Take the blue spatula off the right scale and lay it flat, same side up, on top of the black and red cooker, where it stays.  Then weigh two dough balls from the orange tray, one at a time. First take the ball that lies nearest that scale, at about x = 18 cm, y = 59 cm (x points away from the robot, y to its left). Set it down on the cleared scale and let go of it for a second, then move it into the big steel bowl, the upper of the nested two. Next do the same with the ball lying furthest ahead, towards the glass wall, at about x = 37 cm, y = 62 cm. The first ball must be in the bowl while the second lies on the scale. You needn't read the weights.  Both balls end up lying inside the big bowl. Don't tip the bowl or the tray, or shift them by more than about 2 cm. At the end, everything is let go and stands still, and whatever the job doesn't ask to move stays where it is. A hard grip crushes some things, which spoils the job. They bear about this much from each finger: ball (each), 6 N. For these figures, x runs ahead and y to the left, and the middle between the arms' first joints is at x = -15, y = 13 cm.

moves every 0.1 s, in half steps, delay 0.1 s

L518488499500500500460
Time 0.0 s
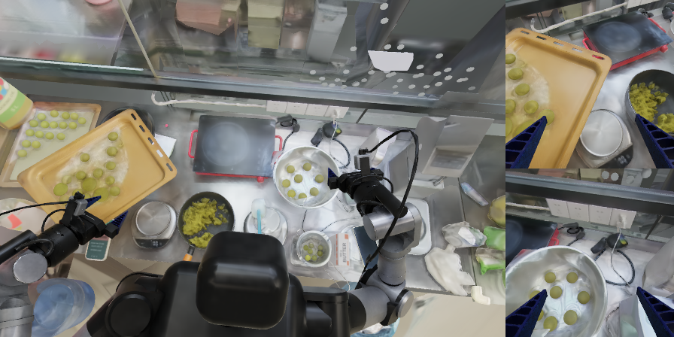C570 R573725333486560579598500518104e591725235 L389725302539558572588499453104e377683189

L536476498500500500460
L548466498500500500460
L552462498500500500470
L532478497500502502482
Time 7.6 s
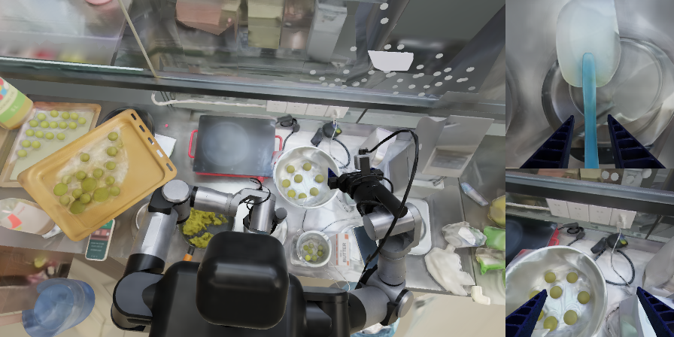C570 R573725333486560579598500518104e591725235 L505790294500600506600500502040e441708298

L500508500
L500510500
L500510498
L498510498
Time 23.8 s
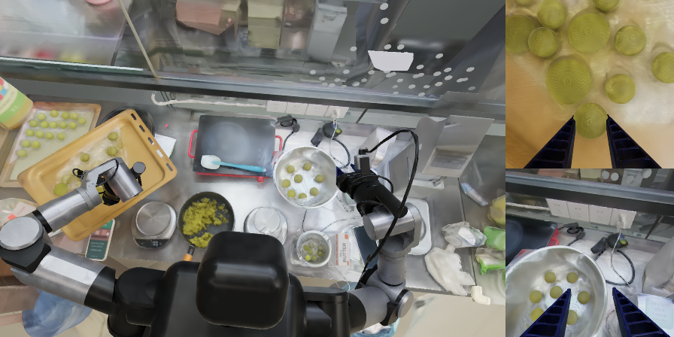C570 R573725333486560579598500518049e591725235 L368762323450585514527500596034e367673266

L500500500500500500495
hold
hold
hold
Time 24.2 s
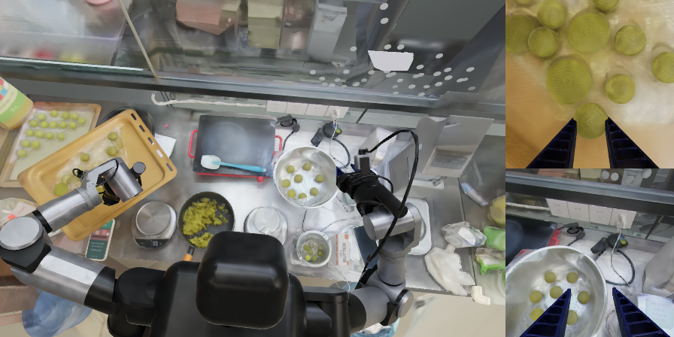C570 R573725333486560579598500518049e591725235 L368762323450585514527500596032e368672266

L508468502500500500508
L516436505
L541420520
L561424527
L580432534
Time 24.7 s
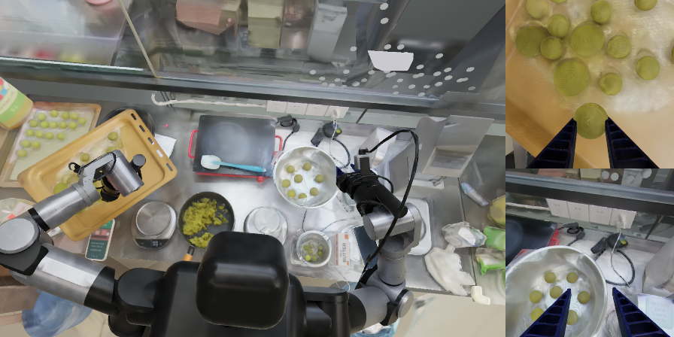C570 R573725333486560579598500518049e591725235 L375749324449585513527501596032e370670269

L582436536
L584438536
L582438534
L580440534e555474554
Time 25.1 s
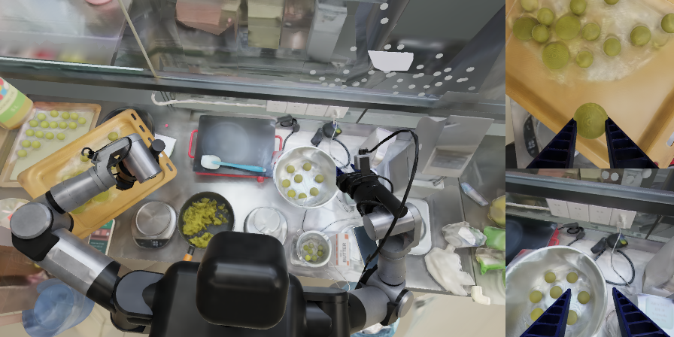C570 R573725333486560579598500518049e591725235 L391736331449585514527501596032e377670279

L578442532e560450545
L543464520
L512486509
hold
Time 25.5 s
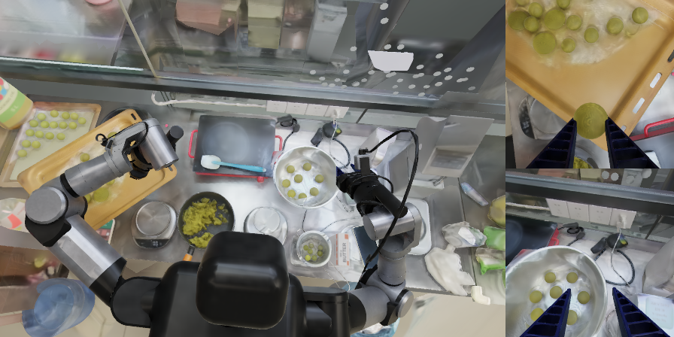C570 R573725333486560579598500518049e591725235 L401729335449585514527500596032e385666286

hold
hold
L510506506500504500500e504502504
L535524520500518502500e519508517
L572546539502538506500e538518534
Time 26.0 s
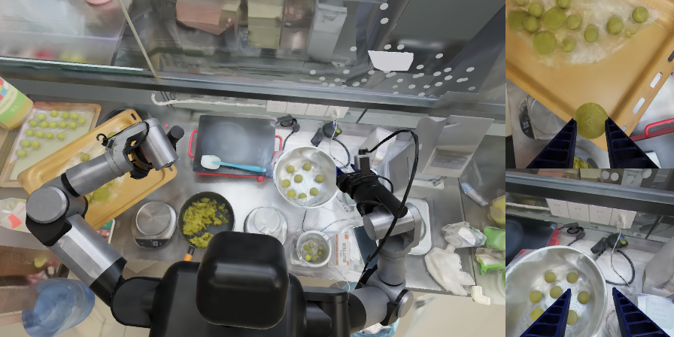C570 R573725333486560579598500518049e591725235 L404731337450585517532500595032e388667288

L612568545502556508500e558526547
L650588543500572508500e577534554
L684602529500584508500e593540556
L710610502498594506500e604544549
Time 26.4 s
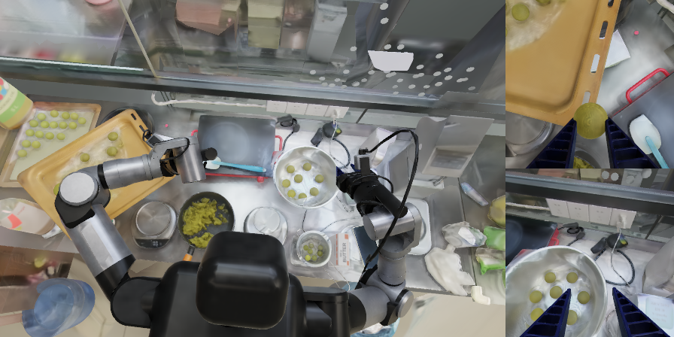C570 R573725333486560579598500518049e591725235 L433748346460582542573501569032e402673297

L731614463496604504500e614546541
L733614425496606502500e617546529
L723610385494606500500e617546517
L698598357492602500500e610544505
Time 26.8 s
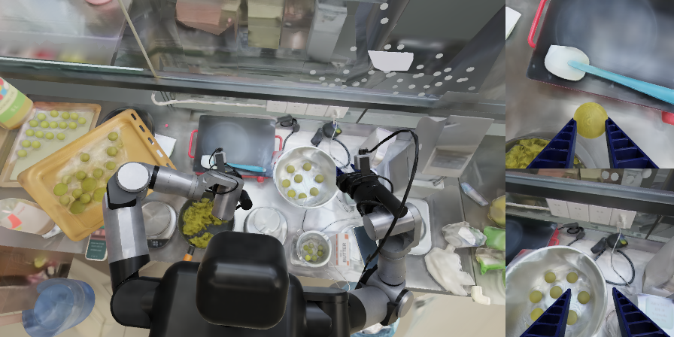C570 R573725333486560579598500518049e591725235 L481770333498582557600502500032e424682304

L663582342492592500500e598538495
L623566348492576498500e582532490
L582548374492558498500e560524489
L542528422496534500500e536514492
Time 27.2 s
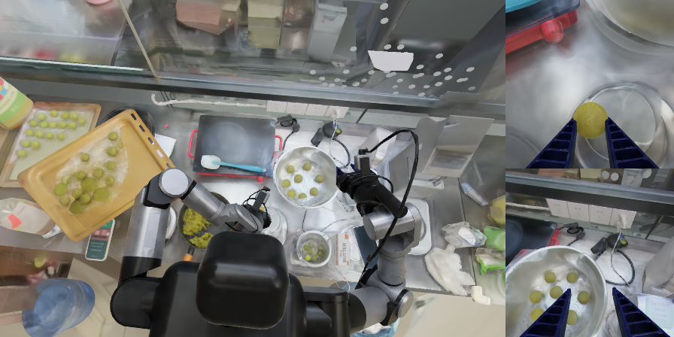C570 R573725333486560579598500518049e591725235 L509784304528585544584500446032e440689303

L515510469500512500500e516506497
L504502492
hold
hold
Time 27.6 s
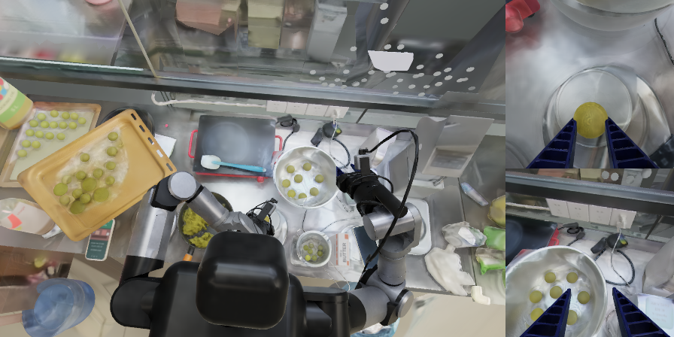C570 R573725333486560579598500518049e591725235 L510786300530585543582500442032e444691302

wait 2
L500510500e500508500
L500532500e500524496
L500540498e502530496
L498524498e500516498
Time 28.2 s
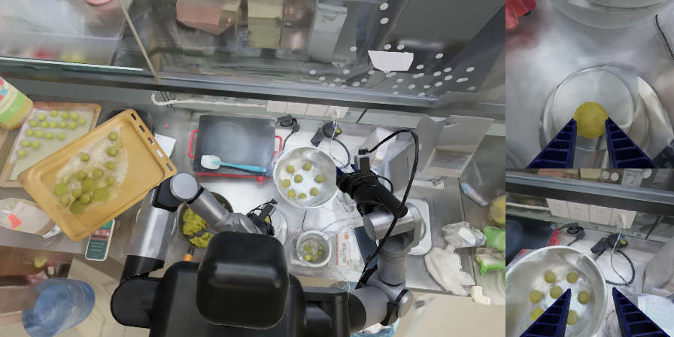C570 R573725333486560579598500518049e591725235 L510790300531585543581500442032e444693302

L500506500
hold
hold
hold
L500502502498500500516
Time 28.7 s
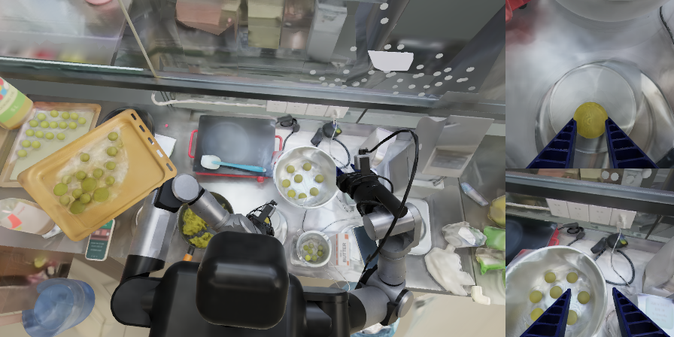C570 R573725333486560579598500518049e591725235 L510791300531585543581500442032e444694302

L500502500498500500516
L498500502500500500510
hold
hold
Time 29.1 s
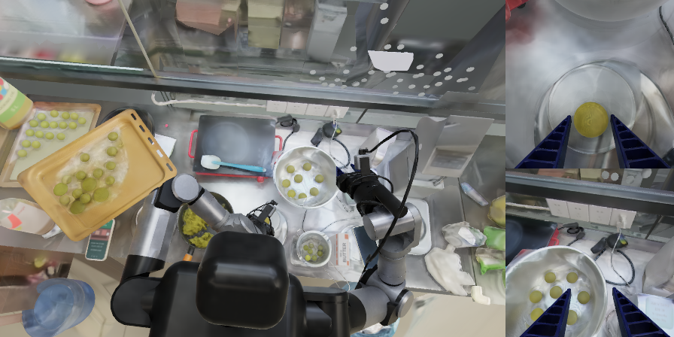C570 R573725333486560579598500518049e591725235 L511791300531585543581500442047e444694302

hold
L494466506
L491434512
L484418539
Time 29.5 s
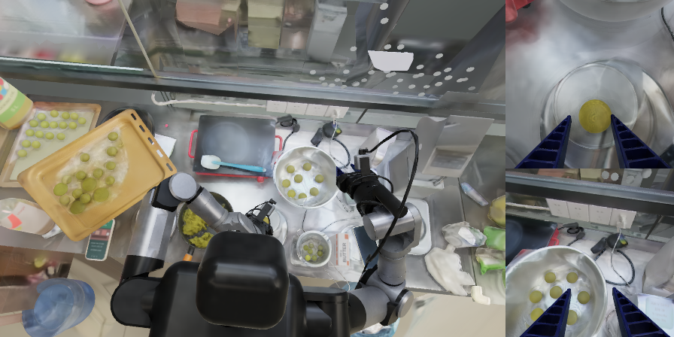C570 R573725333486560579598500518049e591725235 L509785301530586542582500442047e440690303

L471422555e430444511
L461428572e416448506
L461434572
L459434574
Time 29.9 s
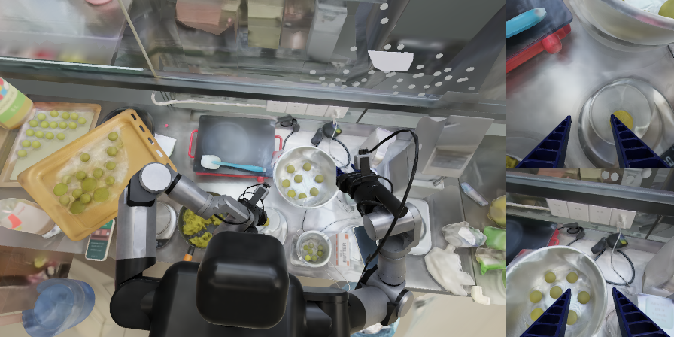C570 R573725333486560579598500518049e591725235 L501771314530586542581500442047e427678304

L459434574
L459434576
L458434578
L460434578
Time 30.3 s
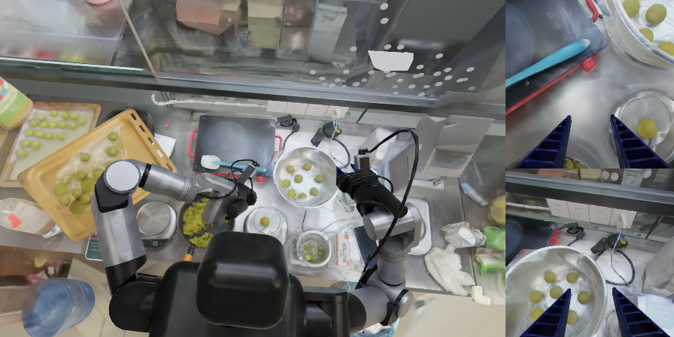C570 R573725333486560579598500518049e591725235 L491759328530586541581500441047e414668301

L461436576
L478460547
L495484518
L504498500
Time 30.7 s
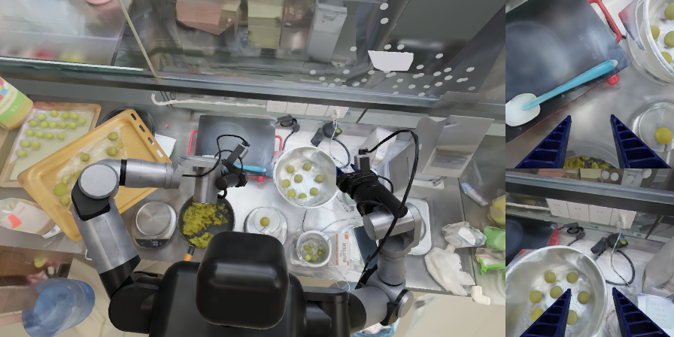C570 R573725333486560579598500518049e591725235 L486751338530585542582500442047e408663298

L504498500
L504498500
L504498500
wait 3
L500496508e498502500
L497490530504496498500e492510500
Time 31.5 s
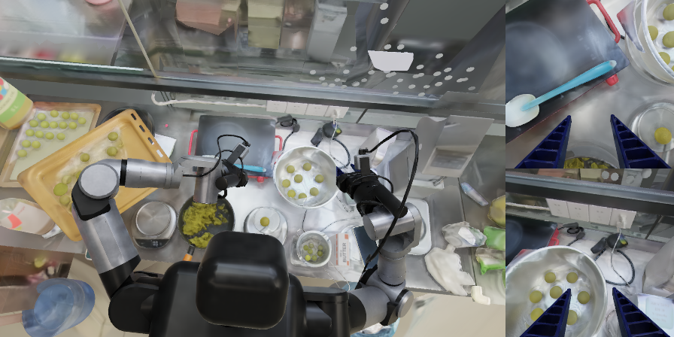C570 R573725333486560579598500518049e591725235 L487751338531585542581500441047e407664298

L489480563506490494500e484522501
L472472593508484492500e474532499
L448464623510476490500e466540498
L418464636510472490500e460546494
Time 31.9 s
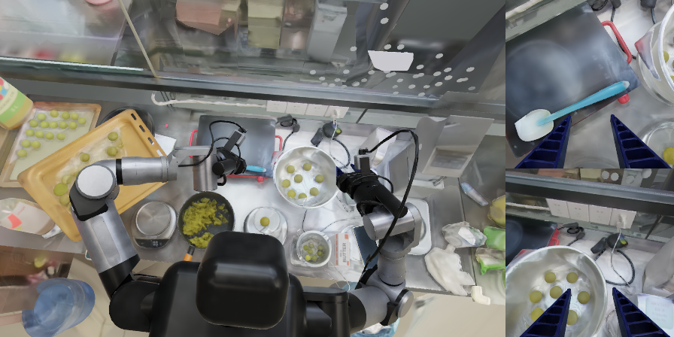C570 R573725333486560579598500518049e591725235 L483745355531581550586498449047e403669298

L377468646508466492500e455550488
L334480642506460494500e453552484
L294494626502454496500e451552478
L258510601498452500500e451548474
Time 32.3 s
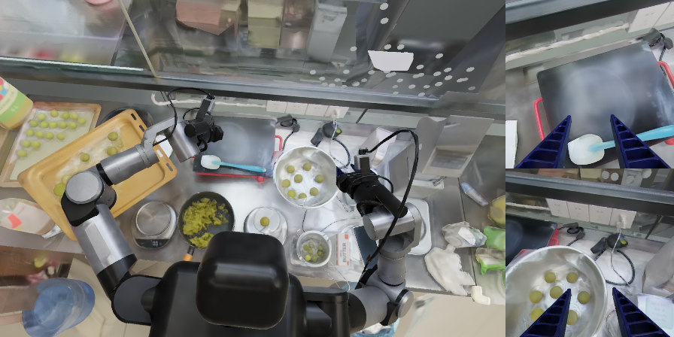C570 R573725333486560579598500518049e591725235 L452740383521577560596497471047e394678295

L235524568494452500500e451544470
L225536531490452500500e452540466
L232544497488454503500e456534464
L254548469488460503500e460528466
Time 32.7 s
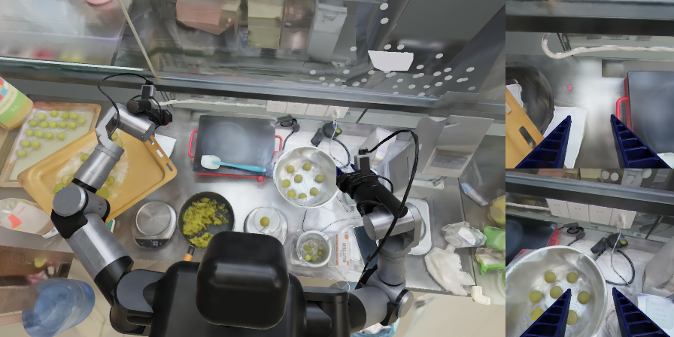C570 R573725333486560579598500518049e591725235 L400746392501581559600497502047e385686289

L283546450488466503500e464522468
L321540440488470501500e471516471
L371530448490478500500e479512479
L424518465494486500500e487506487
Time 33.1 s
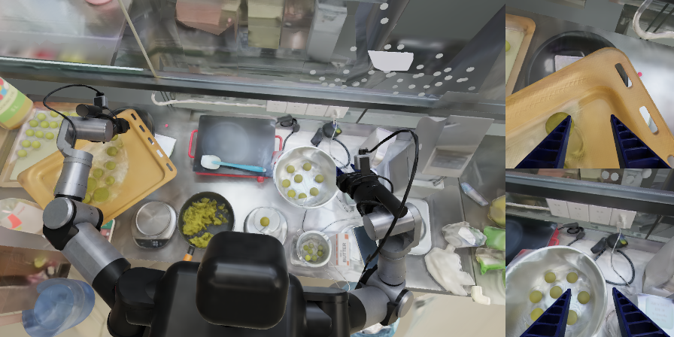C570 R573725333486560579598500518049e591725235 L363754382489585552598500522047e380690284

L469506485498494500500e494502492
L490500494
L494500496
L494502496
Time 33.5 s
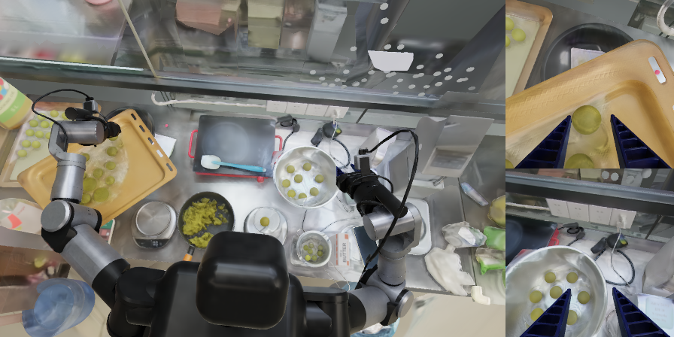C570 R573725333486560579598500518049e591725235 L360754380487585551597500524047e379691283

L496500496
L496500498
hold
hold
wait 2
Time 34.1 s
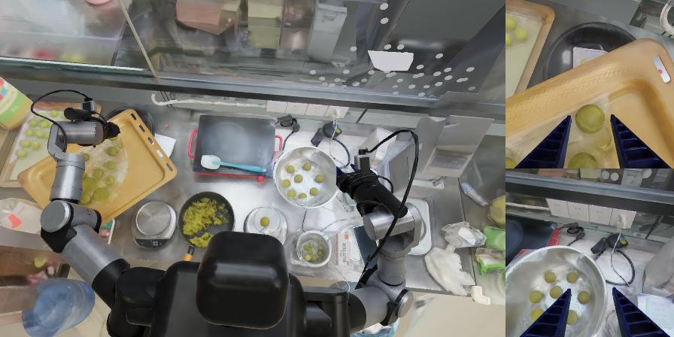C570 R573725333486560579598500518049e591725236 L359754380487585551597500525047e379691283

R494502502e500500502
R480506505498494500500e498500508
R458510510498486498500e497498516
R439514513496480496500e497498524
R421522514494474496500e495496530
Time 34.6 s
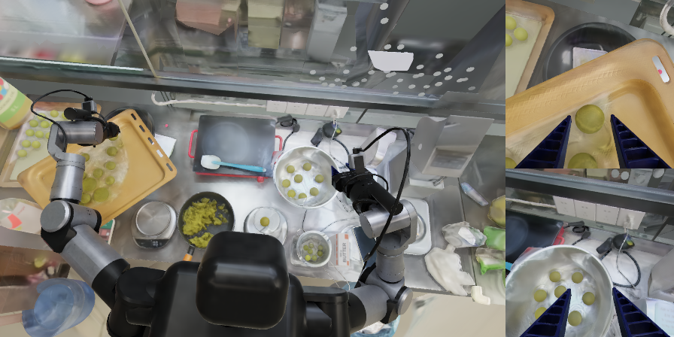C570 R566727335481561576597499525049e591724239 L359754380487585551597500525047e379691283

R404526512494468494500e494494536
R392532509494464494500e492492540
R382536503492460492500e490490547
R378542494489458488500e488488551
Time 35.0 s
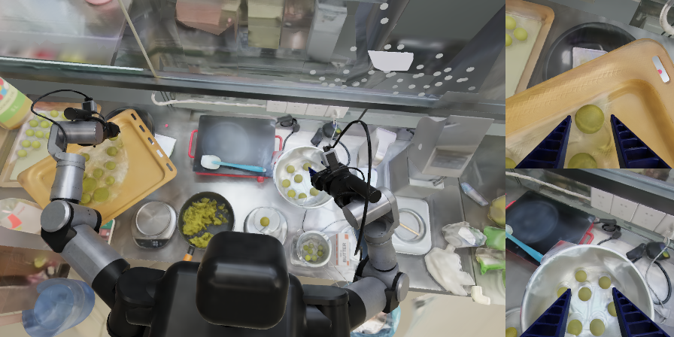C570 R544734336465566566587497549049e589723246 L359754380487585551597500525047e379691283

R377544486491456486500e486484553
R379550474491454484500e484482551
R384558463489452482500e484480551
R394562455489452480500e482476553
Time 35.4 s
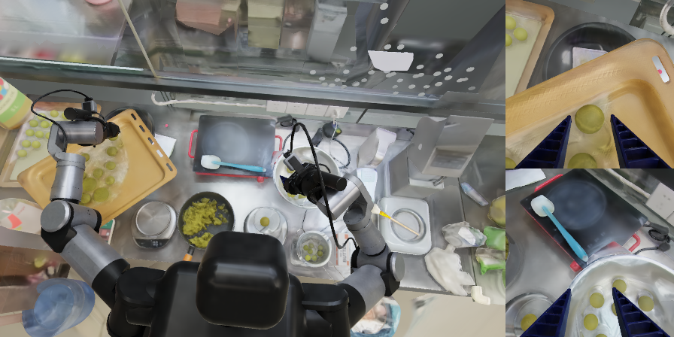C570 R520744331454575548566493575049e586720257 L359754380487585551597500525047e379691283

R409566448489454478500e482474549
R423570442489456476500e482472547
R441574437489458474500e482472545
R459574436489460474500e482470541
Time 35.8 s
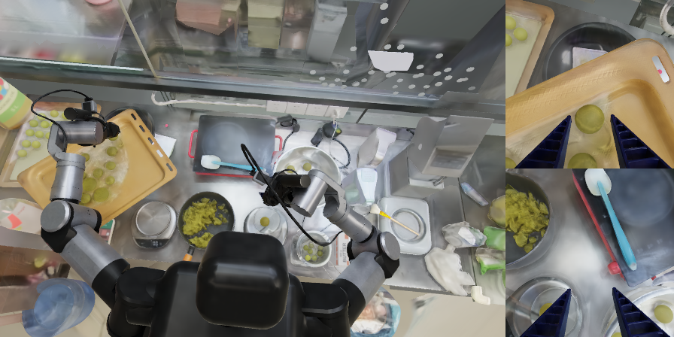C570 R503758320455585527538491592049e583715266 L359754380487585551597500525047e379691283

R477574437489462474500e484470537
R493572442489466472500e484470535
R508566448491468472500e483470531
R518560453491472474500e487470527
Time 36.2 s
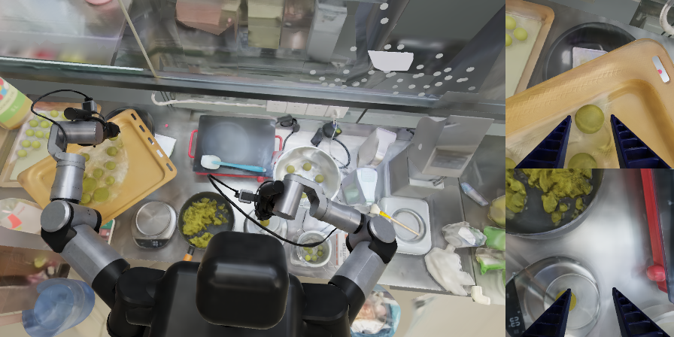C570 R501772308467594510512494599049e579709273 L359754380487585551597500525047e379691283

R524554457491476476500e489474523
R530548467493480478500e491476518
R531538473495484482500e493480514
R527530479495488486500e494482510
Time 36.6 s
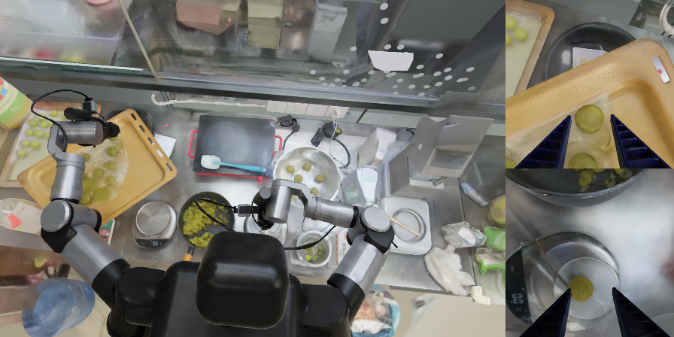C570 R506782300480598501497498600049e577704277 L359754380487585551597500525047e379691283

R523520487498490490500e496486508
R516512495500494494500e498492504
R508504498e498496502
hold
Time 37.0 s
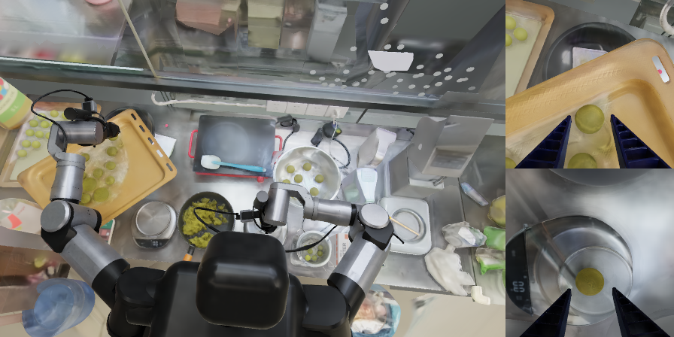C570 R509785298485599499492500600049e577702278 L359754380487585551597500525047e379691283

hold
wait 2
R500516500e496508500
R502544498e494524494
R504552492e494530492
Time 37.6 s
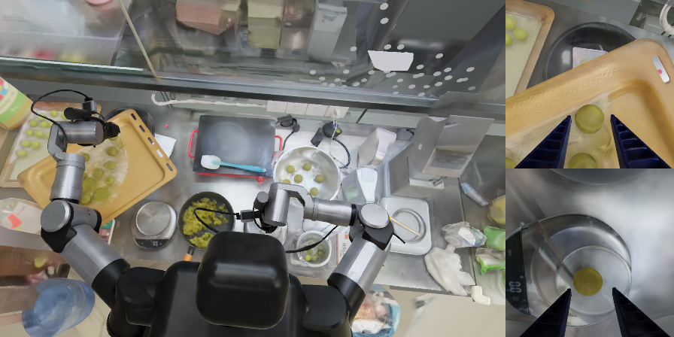C570 R509788299485599500492498600049e576703278 L359754380487585551597500525047e379691283

R504532492e496518496
R500510496
hold
hold
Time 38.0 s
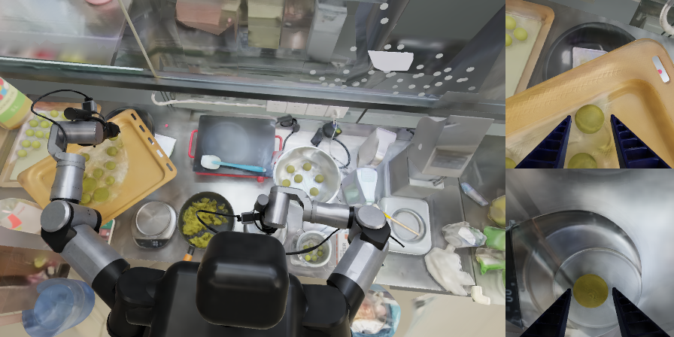C570 R510792298485599500492499600049e576706277 L359754380487585551597500525047e379691283

hold
L500514498e498506496
L498542494e498518494
L498552492e498524494
L500532492e500514496
L498506498
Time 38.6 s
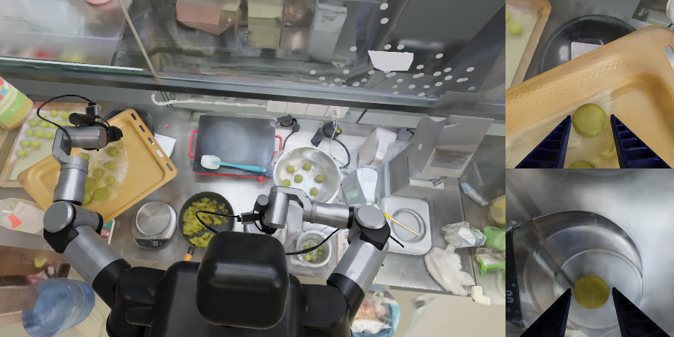C570 R510792298485599499492499600049e576706277 L359762379487586550597500524047e379694282

hold
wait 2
R500500500500500500495
R500500500500500498495
R500500500500500500495
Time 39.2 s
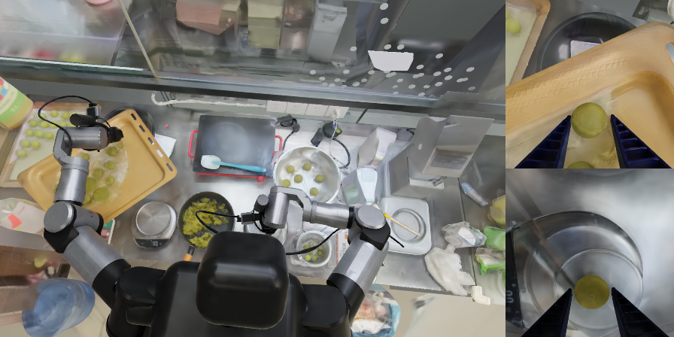C570 R510792297485599499492500600044e576706277 L359761379487585551597500525047e379694282

R500498502500500500495
R500498504500500500495
R500498502500500500495
R500498502500500500495
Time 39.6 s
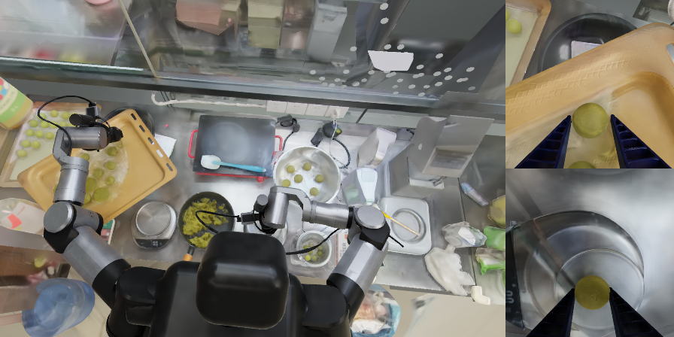C570 R510792298485599499492500600038e576706277 L359761379487585551597500525047e379694282

R500498500500500500495
R500500500500500500495
R500500500500500500495
hold
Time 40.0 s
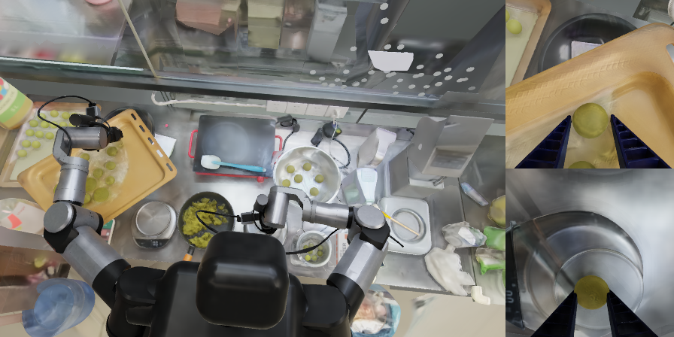C570 R510792298485599499492500600032e576706277 L359761379487585551597500525047e379694282

hold
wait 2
R500468500
R500436500
R498410504
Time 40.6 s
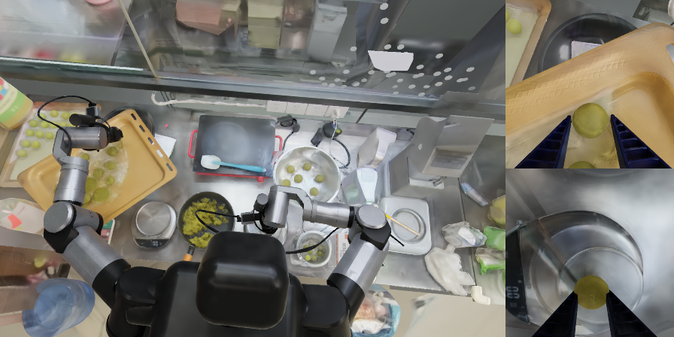C570 R510786297485599498492500600032e577702278 L359761379487585551597500525047e379694282

R498402502
R500400508
R504402510
R521406523
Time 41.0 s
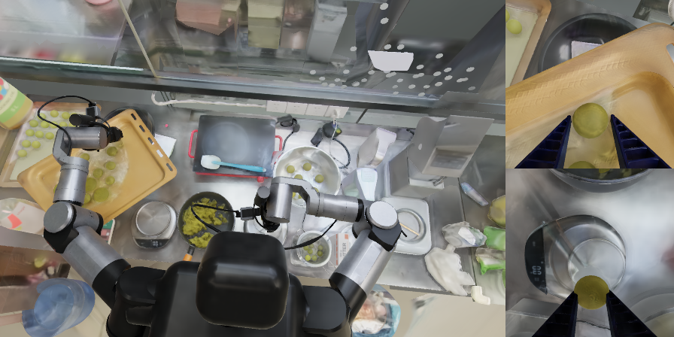C570 R510766298485599498492501600032e579692279 L359761379487585551597500525047e379694282

R534412534
R548426548
R557436555
R561444555
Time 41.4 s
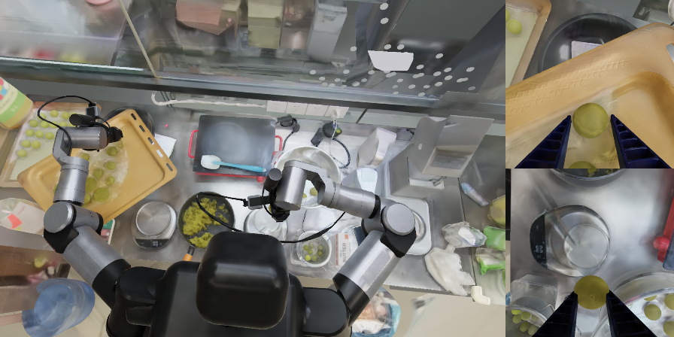C570 R519751306485599498491500600032e583683277 L359761379487585551597500525047e379694282

R559446553
R536468532e508470492
R511488514e502480496
hold
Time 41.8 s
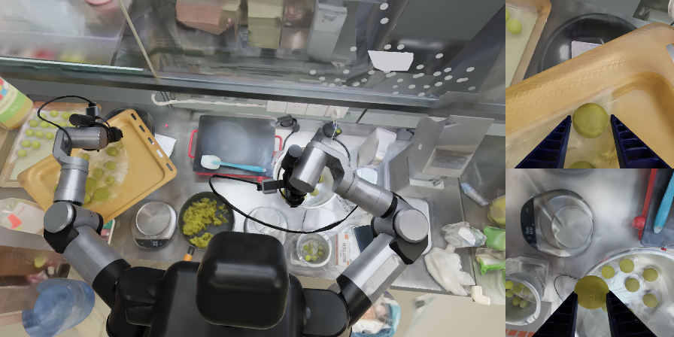C570 R526744312485599499492500600032e585678275 L359761379487585551597500525047e379694282

hold
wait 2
R505514514498510502500e502506498
R518544547498532510500e508524494
R546586584499560516500e513544487
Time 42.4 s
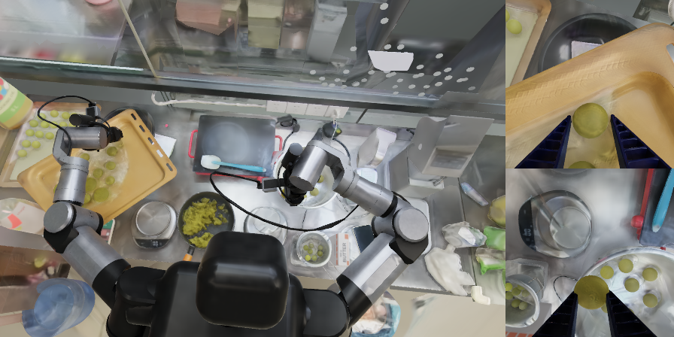C570 R527747317482598501501499600032e586680274 L359761379487585551597500525047e379694282

R589622598497578514500e517556481
R626638590498580508500e517558479
R635630566500568500500e515552477
R600590531500544498500e509534484
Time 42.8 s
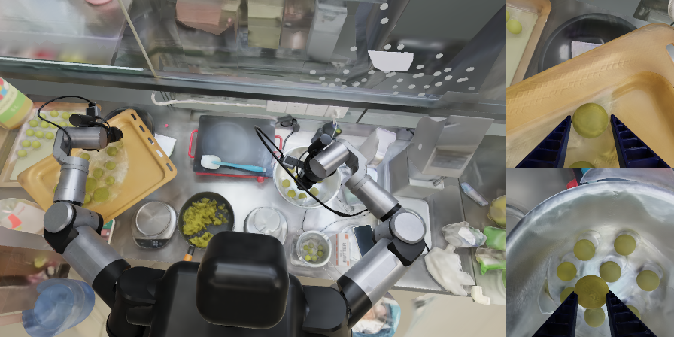C570 R549771336478597513551500586032e589689271 L359761379487585551597500525047e379694282

R542538508500518498500e504514492
R508508500
hold
hold
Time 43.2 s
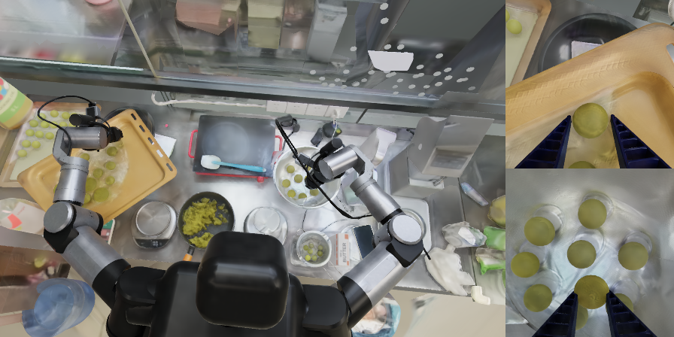C570 R554776337480597514558500581032e589692270 L359761379487585551597500525047e379694282

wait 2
R502504500
R502510500
R502514502
R502514500
R502514500
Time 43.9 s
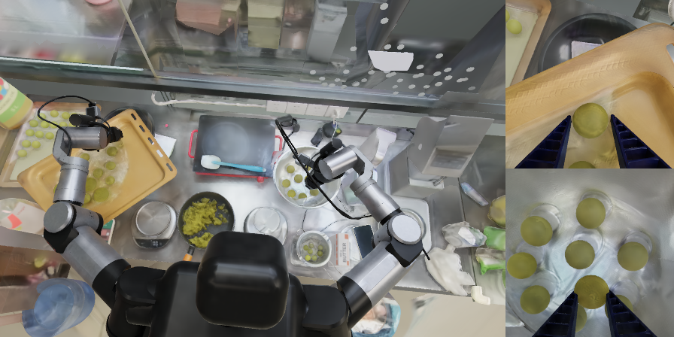C570 R554778337480597515558499581032e589693270 L359761379487585551597500525047e379694282

R502514500
R500514498
R500514498
R498516498
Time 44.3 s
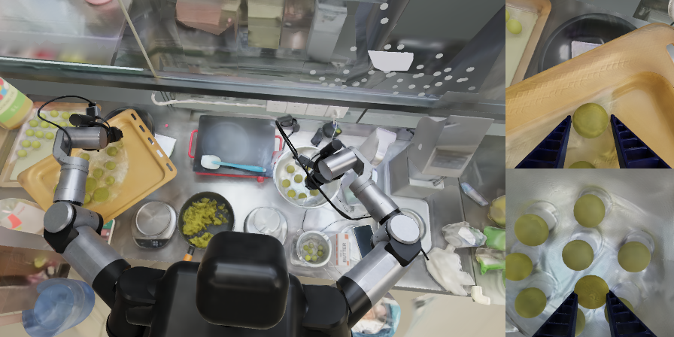C570 R555780337480597515558499581032e589694270 L359761379487585551597500525047e379694282

R500516498
R500516498
R500514498
R498510498
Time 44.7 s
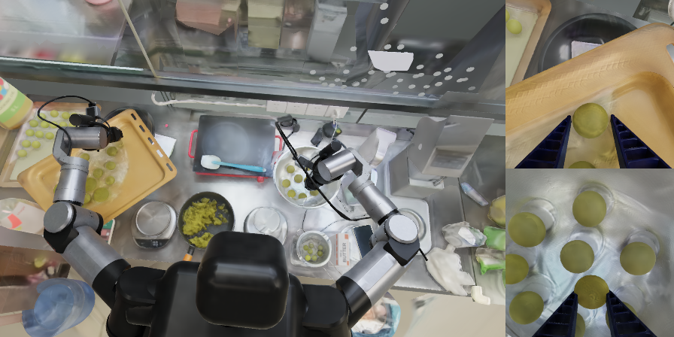C570 R555782337480597515558499581032e589695270 L359761379487585551597500525047e379694282

R500506498
hold
hold
R500502500500500500515 L500500500500500500495
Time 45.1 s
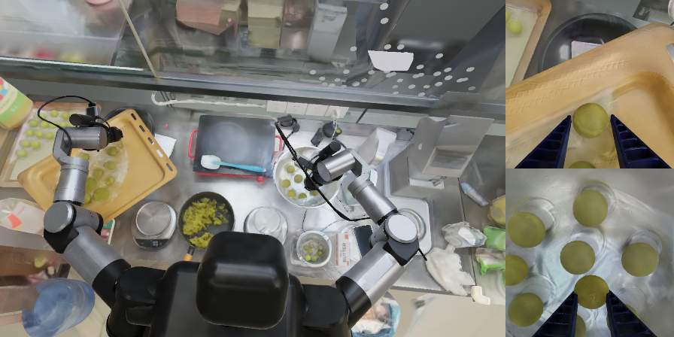C570 R555783337480597515558500581032e588695270 L359761379487585551597500525047e379694282

R500502500500500500515 L500500500500500500495
R500502500500500500510 L500500500500500500495
L500500500500500500495
L500500500500500500495
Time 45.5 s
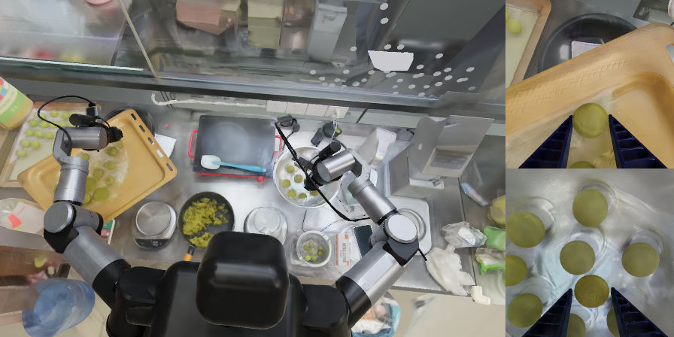C570 R555783337480597515558500581046e588695270 L359761379487585551597500525040e379694282

L500500500500500500495
L500500500500500500495
L500500500500500500495
L500502500500500500495
